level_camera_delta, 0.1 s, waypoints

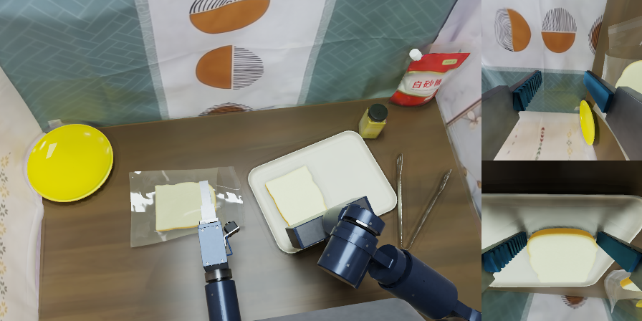R 163 950 243, -10 97 24, -92 0 -40, 92. L -71 823 273, -17 1 98, 0 100 -1, 55. Camera 971, 0 92 39, 100 0 0

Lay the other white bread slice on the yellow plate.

R495500513500498500501 L500500501500500499501
